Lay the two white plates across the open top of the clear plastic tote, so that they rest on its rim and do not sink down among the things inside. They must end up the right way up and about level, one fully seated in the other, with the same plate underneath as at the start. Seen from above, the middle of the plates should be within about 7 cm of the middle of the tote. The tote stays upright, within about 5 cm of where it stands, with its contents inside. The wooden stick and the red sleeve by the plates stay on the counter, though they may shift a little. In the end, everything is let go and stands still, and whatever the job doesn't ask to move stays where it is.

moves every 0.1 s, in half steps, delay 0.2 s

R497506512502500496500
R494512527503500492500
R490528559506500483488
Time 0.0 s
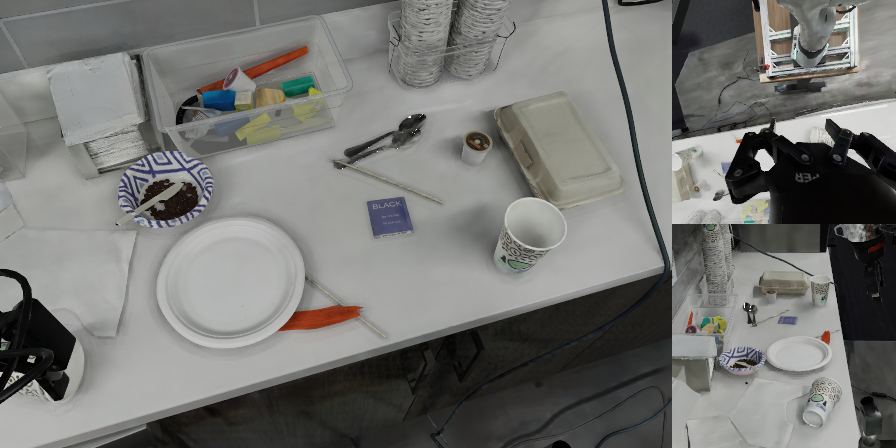C559 R438621278514595474401512491088e432552178

R486542586510500475488
R481560622513500463478
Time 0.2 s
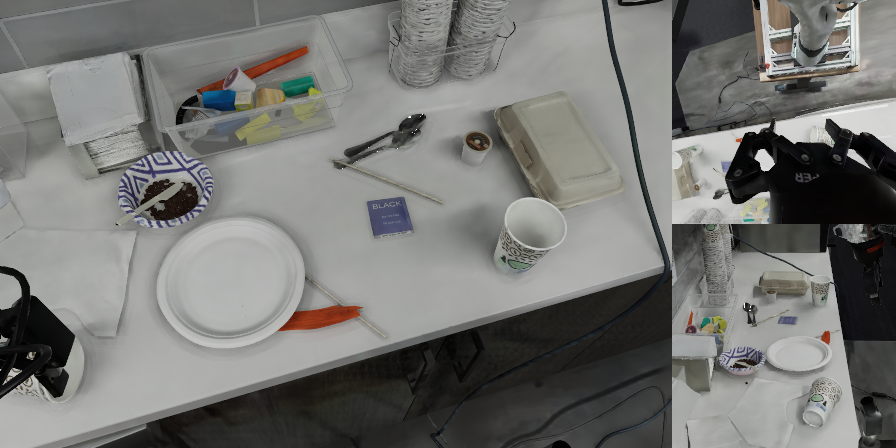C559 R437622280515596475401513491087e431552179

R478574649514500455488
R474582671517502448475
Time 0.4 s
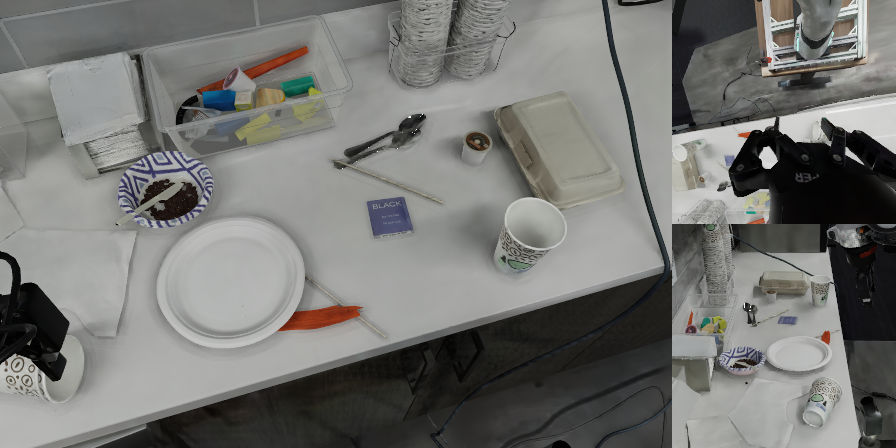C559 R436625286521595478402519491076e430551182

R471582686517502448486
R471588688517502448475
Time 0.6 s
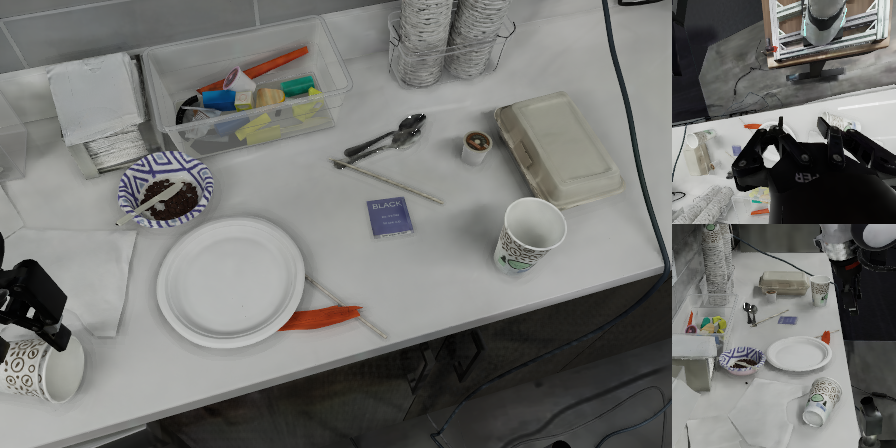C559 R435630295532593483405530491064e429549190

R473592687517502450485
R480608669516504456481
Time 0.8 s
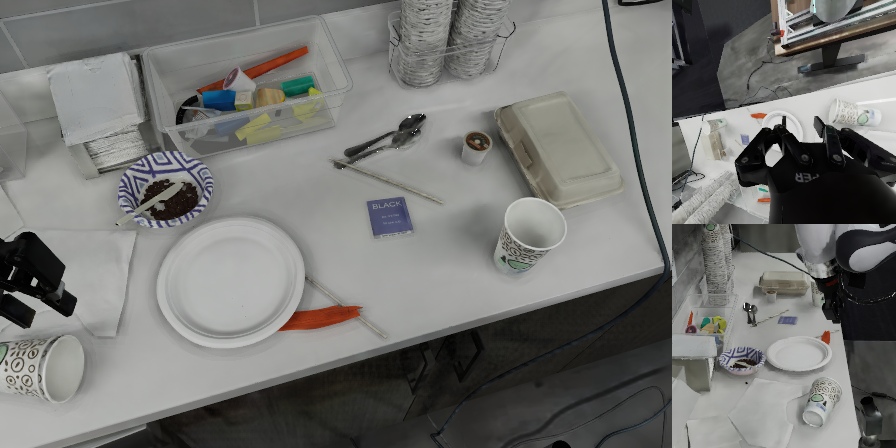C559 R433637307544589487410543493052e426548202

R484622652516504460489
R495634621515504466489
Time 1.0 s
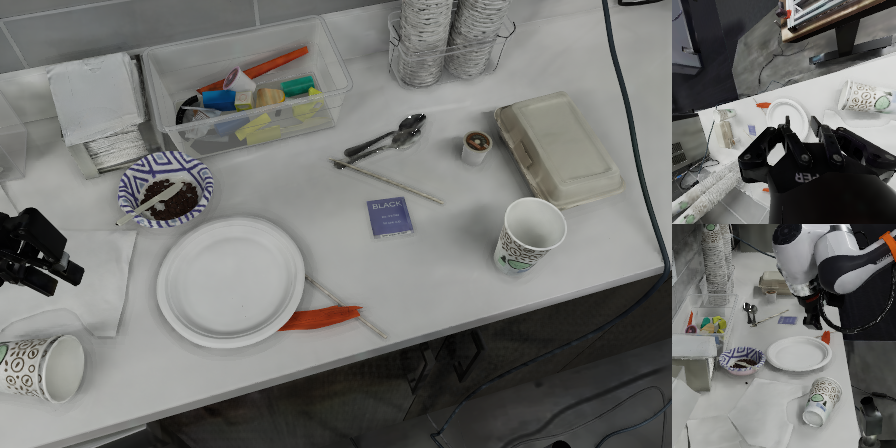C559 R431644319555583491417555494040e424549215

R503638596513502471500
R509632570510502479500
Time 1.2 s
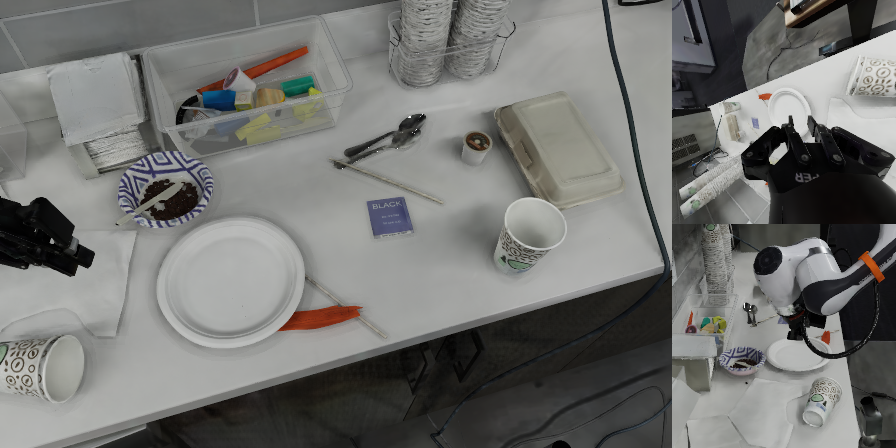C559 R430653329563577494422563497031e423552229

R513624551508502483500
R512594537507502489500
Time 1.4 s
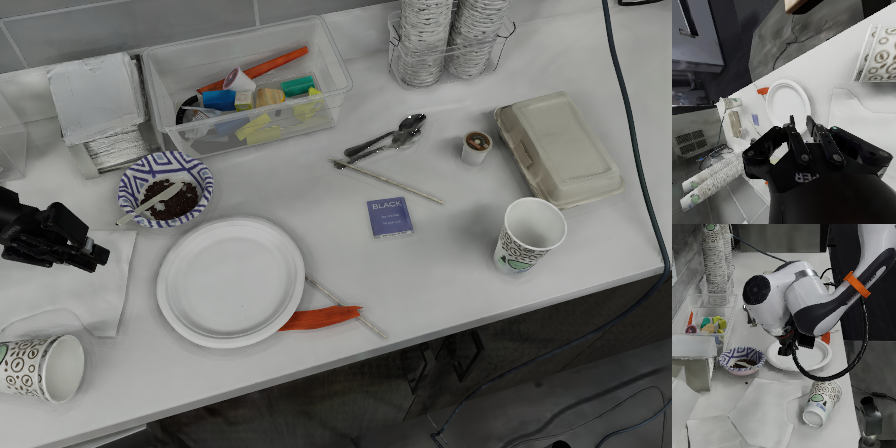C559 R430664334569573496427569498027e421556239

R513570527507502491500
R508536523508500495500
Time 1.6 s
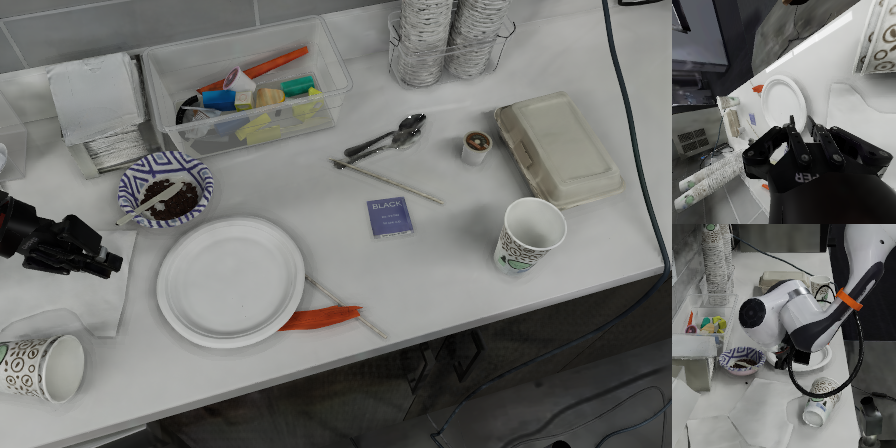C559 R431674336571570496430571499027e421560246

R504512520506500497500
R502496518506500497500
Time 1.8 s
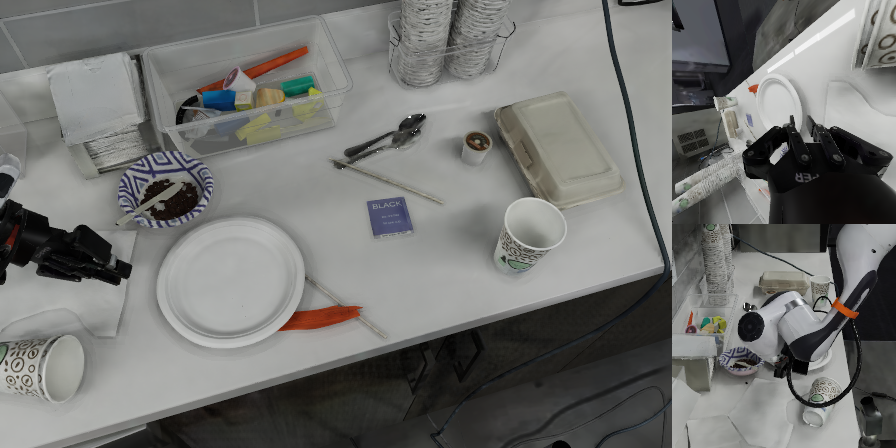C559 R432680337572569496431572500027e420562250

R502492518
R503492516
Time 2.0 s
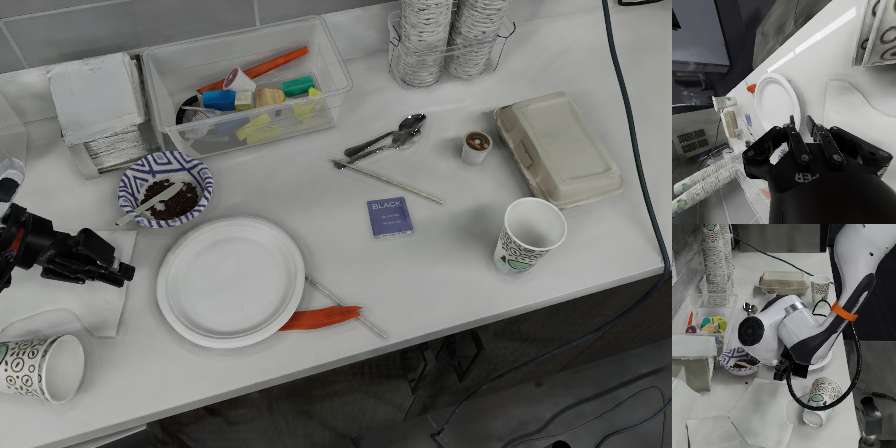C559 R432681337572569496431573500027e420563251

R503494514
R503496512
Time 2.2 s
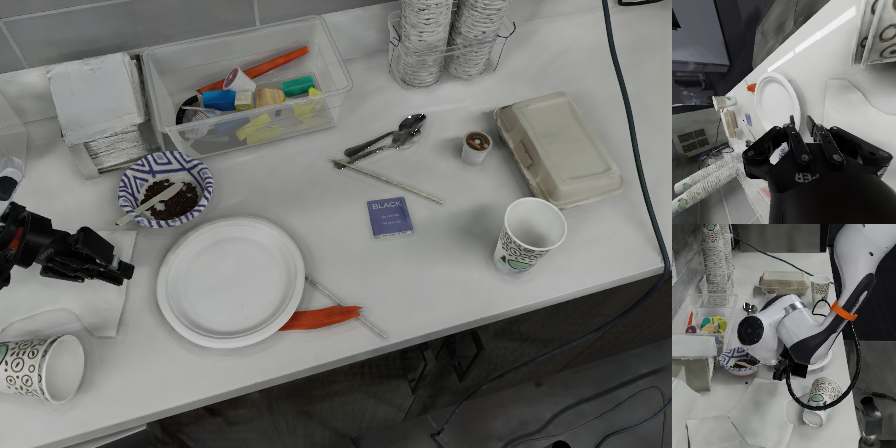C559 R432681338572569497431573500027e420563251

R503498508
R500502504
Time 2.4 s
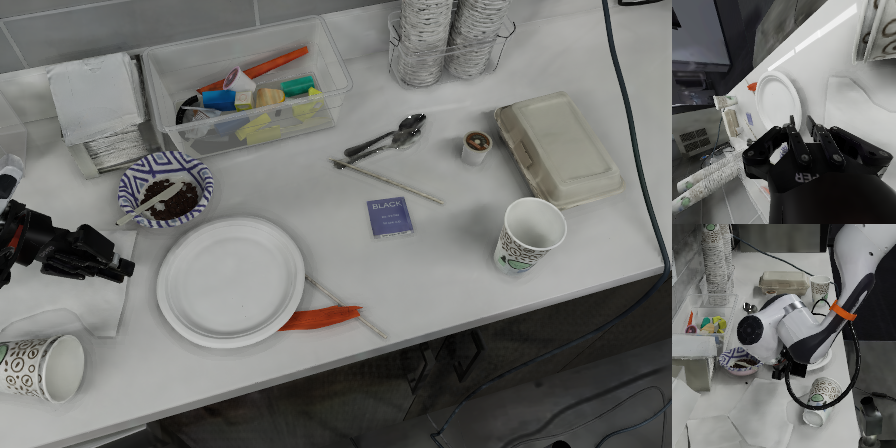C559 R432680339573568497432573501027e420563251

hold
hold
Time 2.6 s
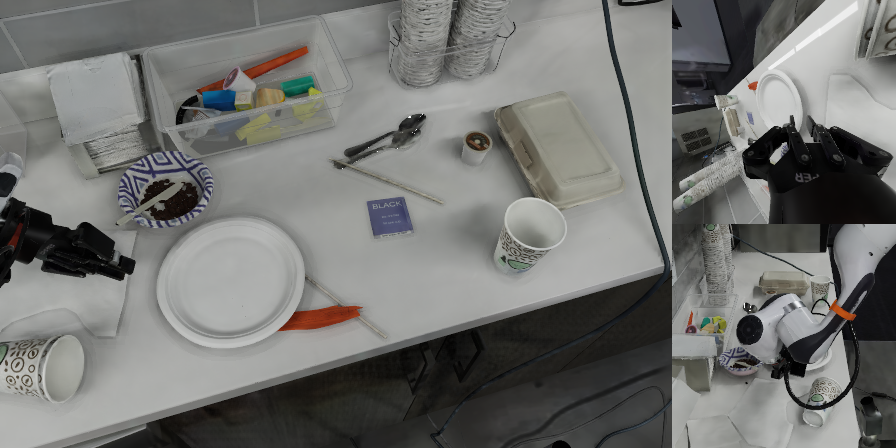C559 R432680339573568498432573502027e420563251

hold
hold
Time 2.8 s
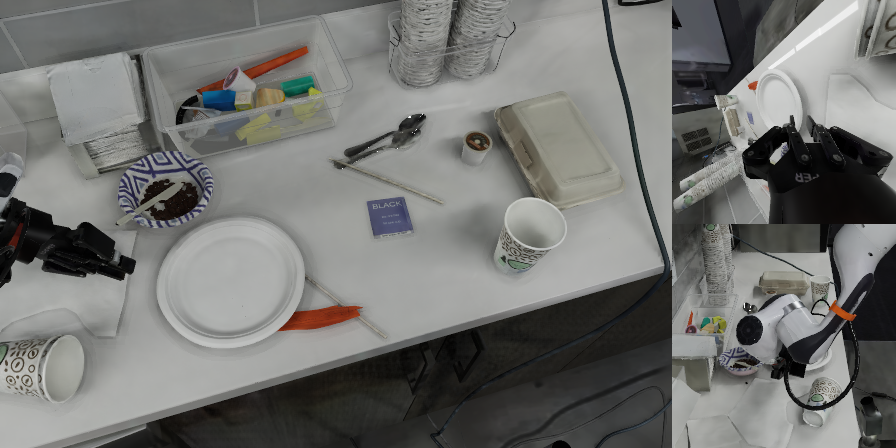C559 R432680340573568498432573502027e420563251

hold
hold
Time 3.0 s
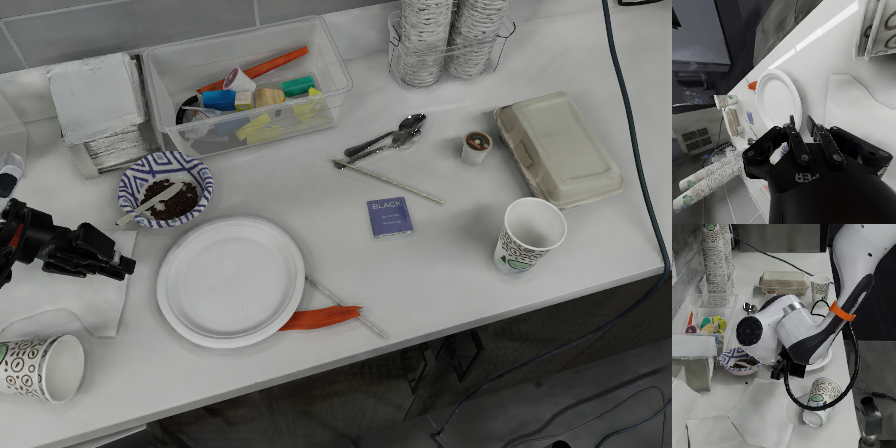C559 R432681340573568498432573502027e420563252

R508506503
R515514507
R523530512
R530542517
R534552521
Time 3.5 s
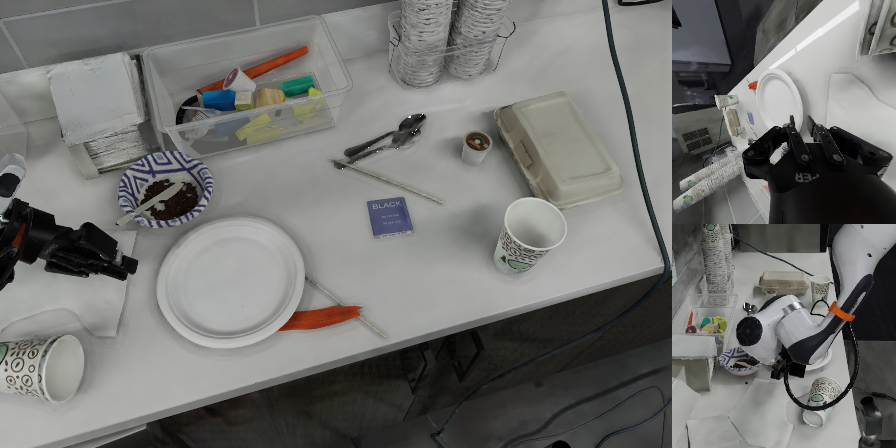C559 R433681340574568498432574502027e420564252

R536556523
R534550519
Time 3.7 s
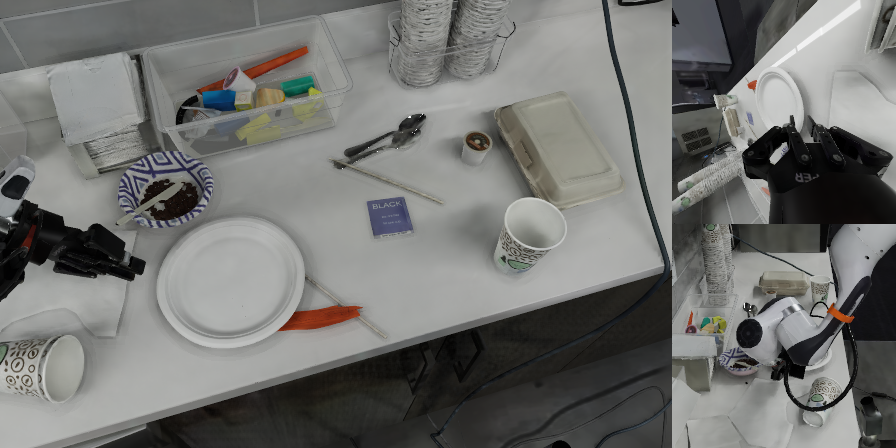C559 R435684341574567498433574502027e420565254

R530544515
R523534510
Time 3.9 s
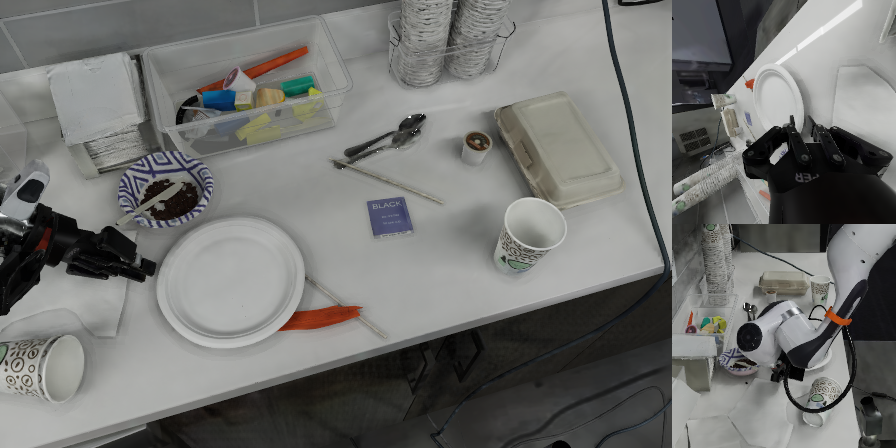C559 R438687342574567498433574501027e420566256

R519528506
R515520505
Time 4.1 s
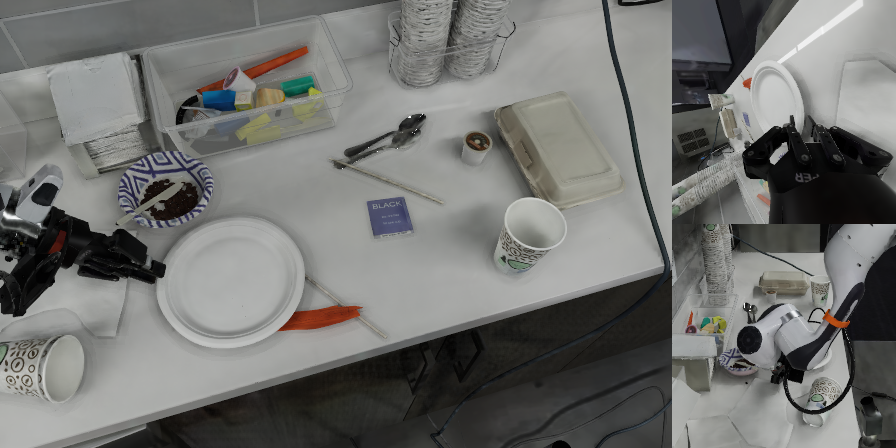C559 R441691343574567498433574501027e421568258

R514516503
R514512503
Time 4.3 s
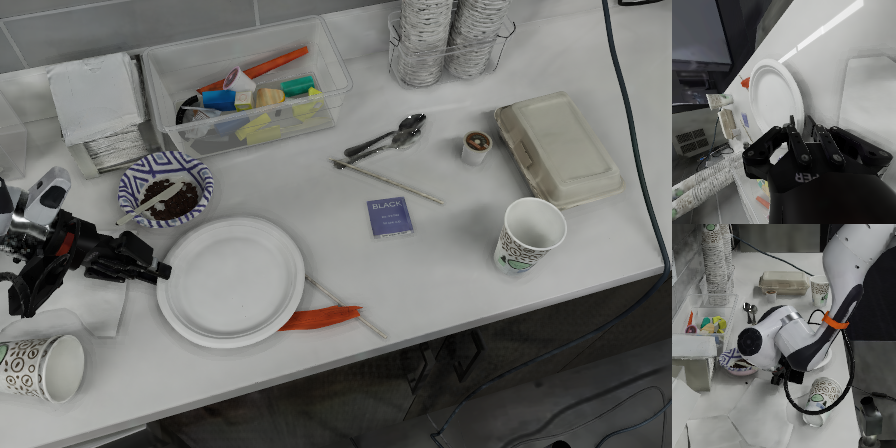C559 R442692343574567498433574501027e421569259

R516510500
R514510501
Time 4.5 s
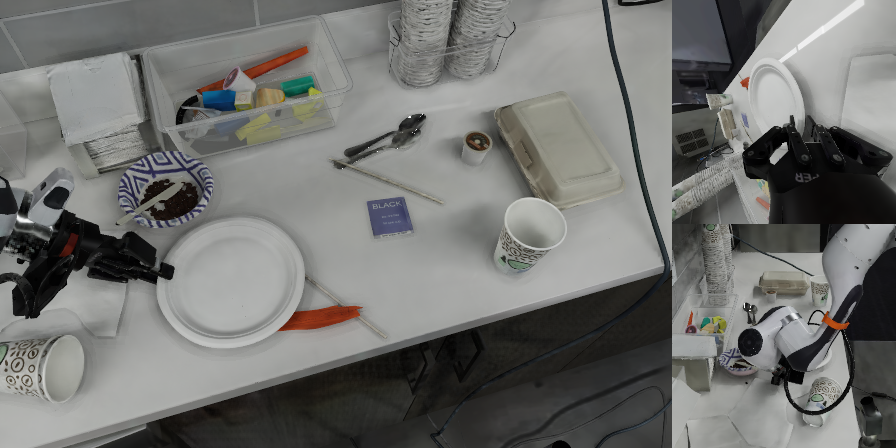C559 R443693344574567498433574502027e421569259

R510510499
R506510497
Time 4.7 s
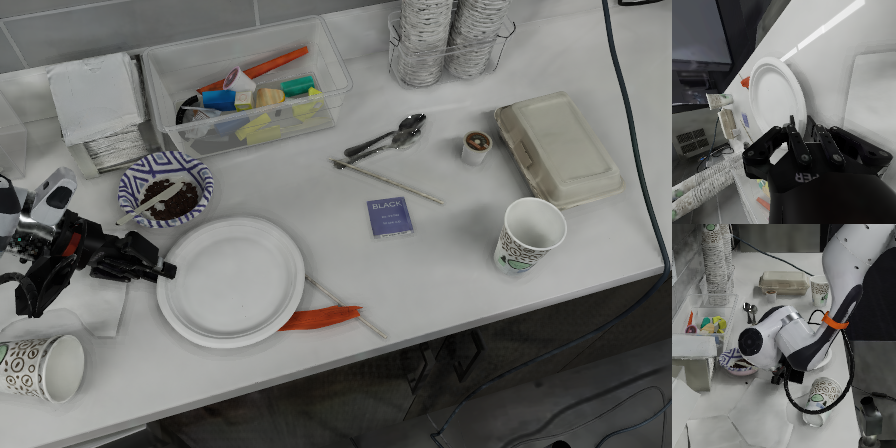C559 R444693344574567498433574502027e421569259

R504510498
R504510498
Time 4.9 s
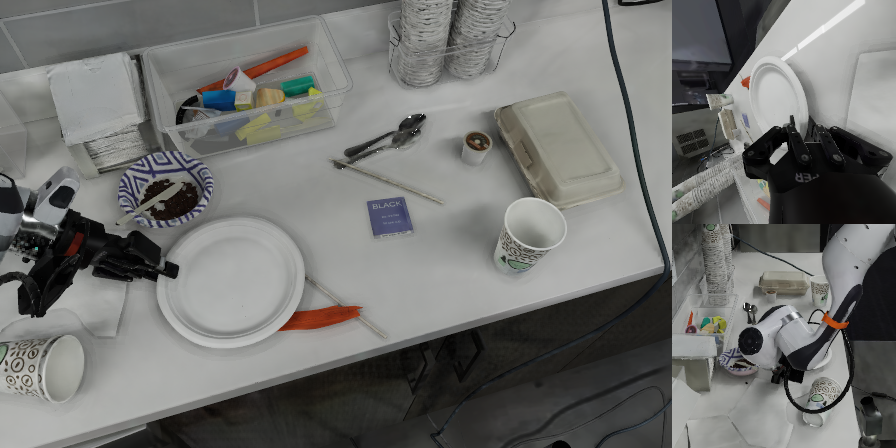C559 R444693344574567498433574502027e422569259

R504510496
R502510496
R499510494
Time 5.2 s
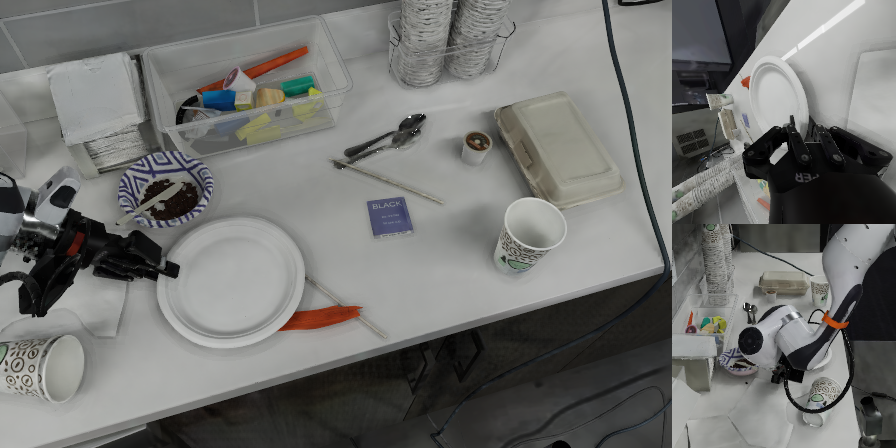C559 R445693344574567498433574502027e422569259

R499510494
R499510494
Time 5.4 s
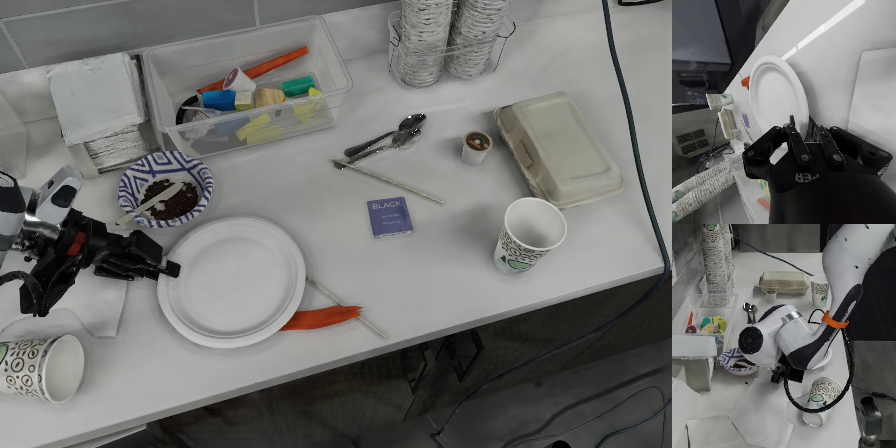C559 R445693344574567498433574502027e422569259

R499510494
R499510494
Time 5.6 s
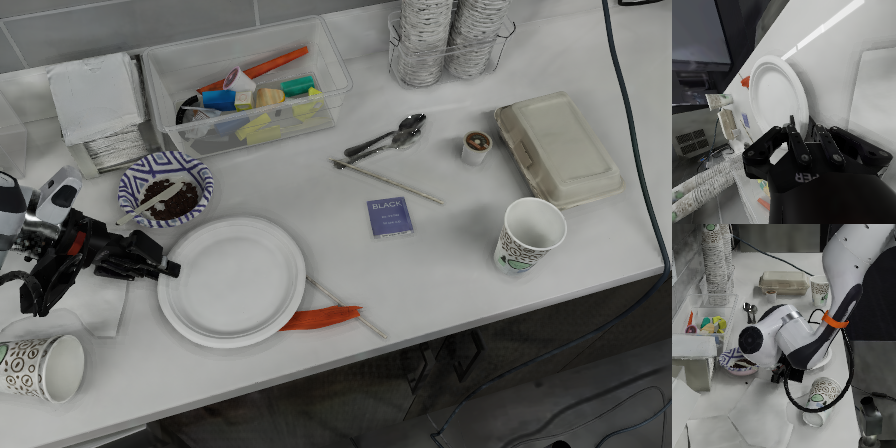C559 R445693344574567498433574502027e422569259

R499510494
R502502496498500498500
R504494496499500492500
R508482497498500482494
R512470499497500472494
R512456497498502462492
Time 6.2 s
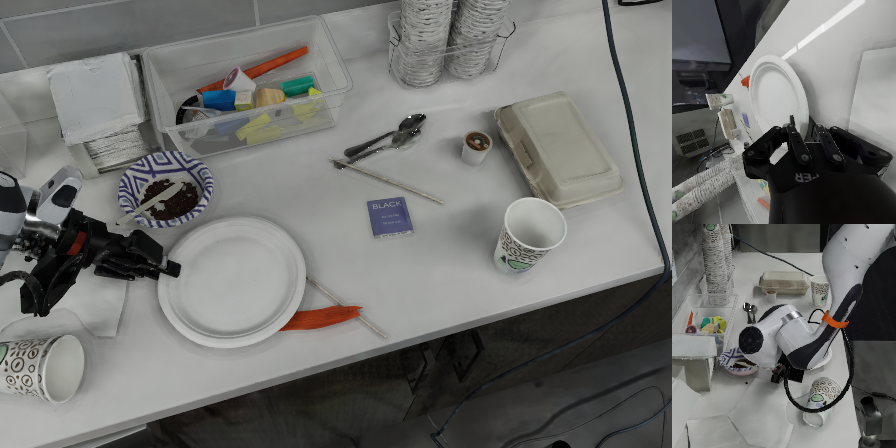C559 R445693345575567498433575502027e422569260

R506444501498502454500
R500444504500502456495
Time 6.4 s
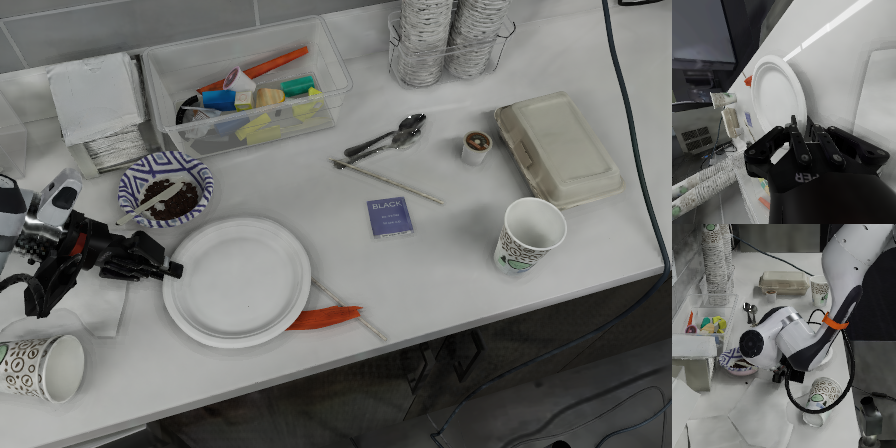C559 R447692344578563498437578501021e421570260

R499450506500502462500
R499462506502502474482
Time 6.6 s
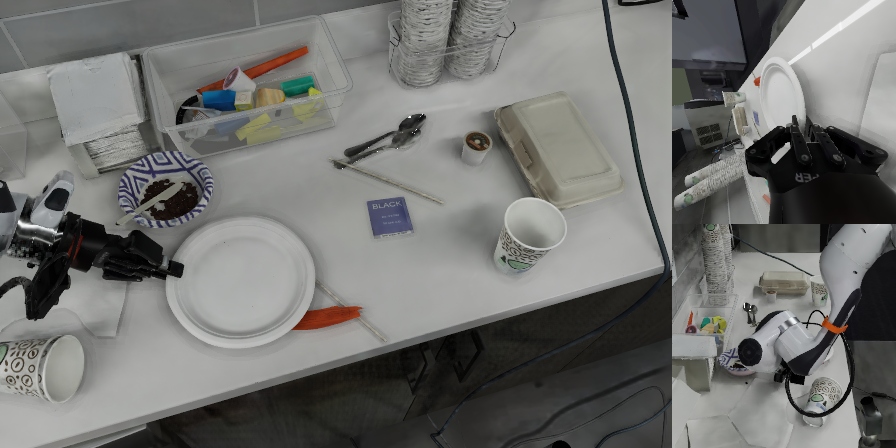C559 R448690344583555498445583500018e420571261

R501470506500504482484
R502472504501504486486
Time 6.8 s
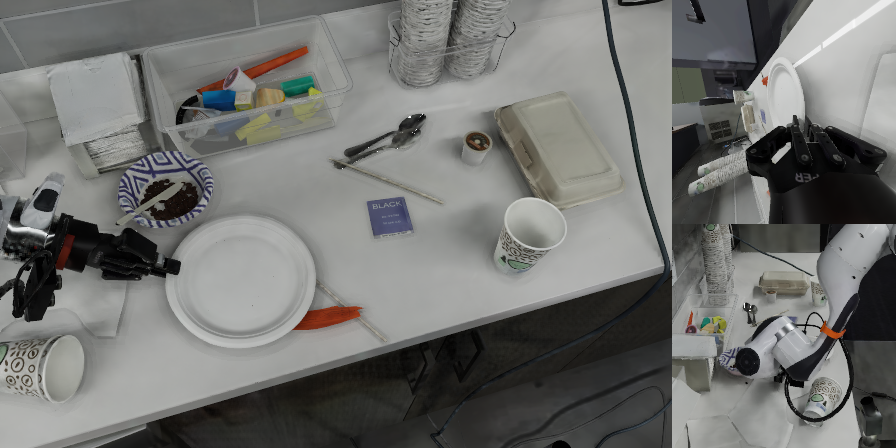C559 R447688344587549499451587500015e417572262

R502472504501504488491
R500474502501504490491
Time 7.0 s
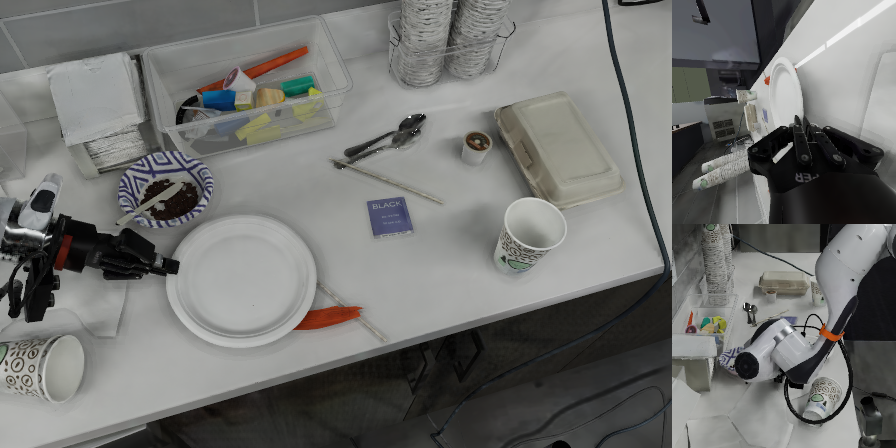C559 R447688344588547499453588500009e417573263

R498476502501502490491
R496480500501502492491
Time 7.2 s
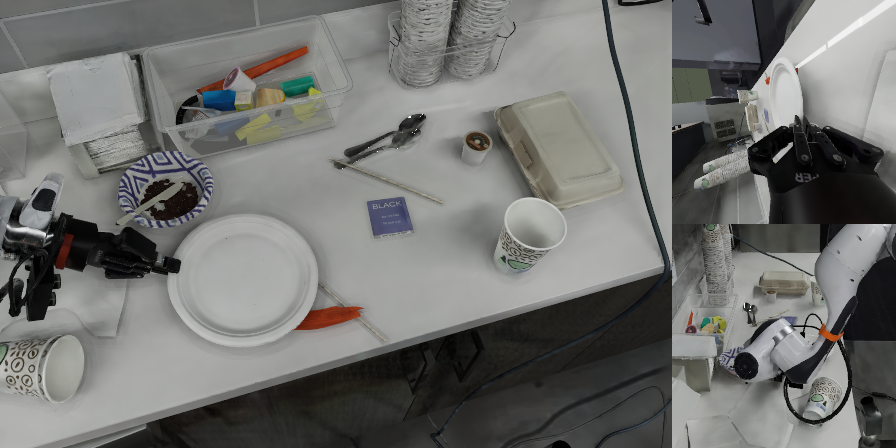C559 R448687344589546498454589500009e417573263

R494486501
R498492500
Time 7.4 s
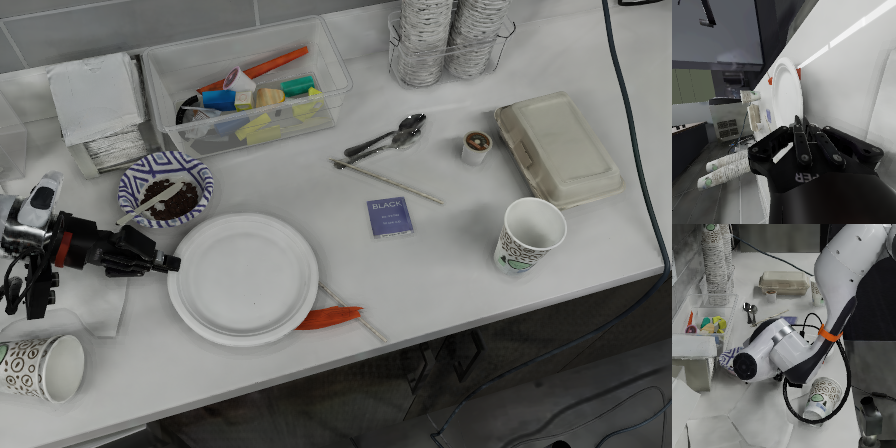C559 R448685344590544498456590501008e416574263

hold
R504490500500500496492
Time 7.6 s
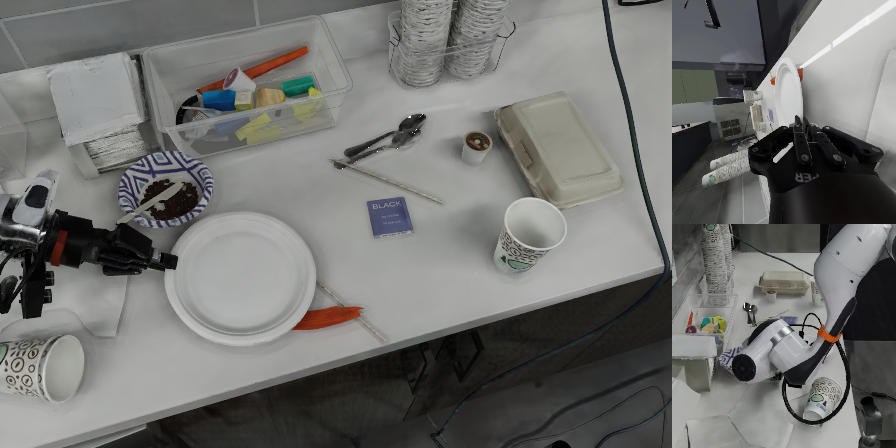C559 R447684344590543498457590501008e415574263

R502480498499500494492
R501454506499498486493
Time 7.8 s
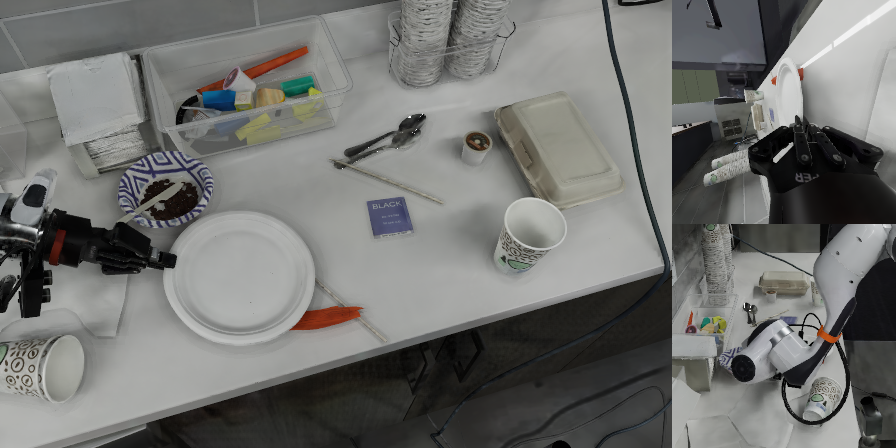C559 R447684345591542498458591501008e415574263

R499430512498496480493
R501404534500488480493
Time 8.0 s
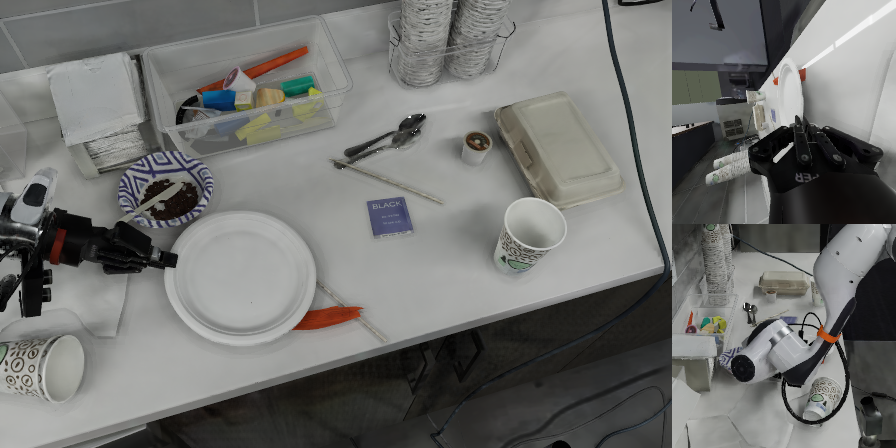C559 R448682344592540497460592501007e415574263

R505386554498480482494
R511376571497474486495
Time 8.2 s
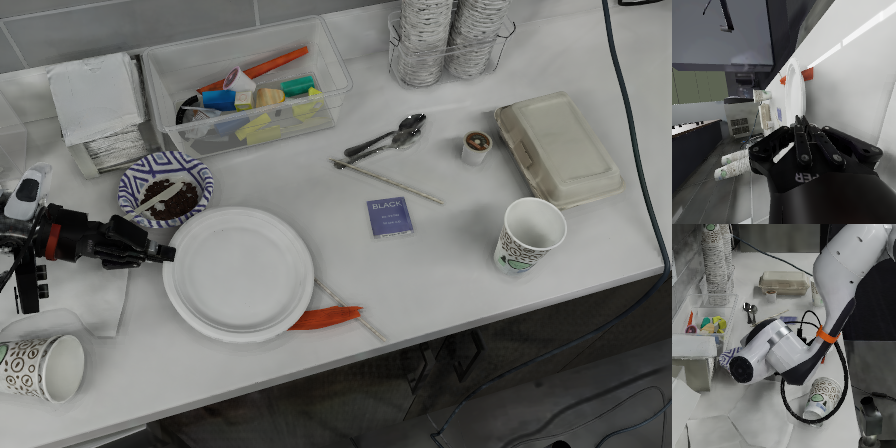C559 R448677346594535498465594502005e414574262

R515366579497472486495
R519372591497470488495
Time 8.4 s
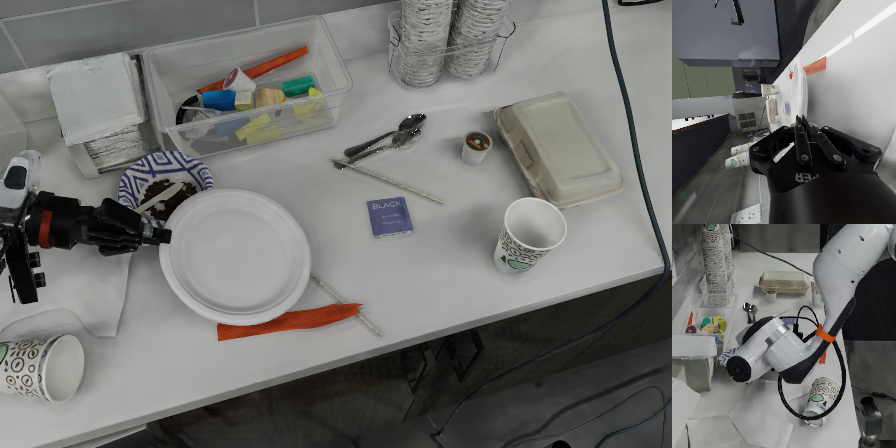C559 R448670350595530503470595502004e413573262

R519382599495470488495
R519406615495468492495
